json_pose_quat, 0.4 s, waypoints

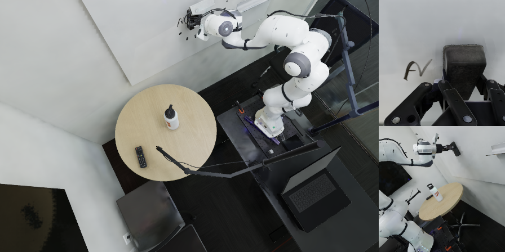R 215 -680 502, 1 -87 -49, -100 -1 1, 44. Camera 715 140 1384, -15 -26 -95, -86 50 0
{"arm": {"position": [0.215, -0.680, 0.502], "rotation": [0.357, 0.616, -0.606, 0.356], "gripper": 0.044}}

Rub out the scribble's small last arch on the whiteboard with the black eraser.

{"arm": {"position": [0.204, -0.687, 0.496], "rotation": [0.349, 0.618, -0.608, 0.357], "gripper": 0.004}}
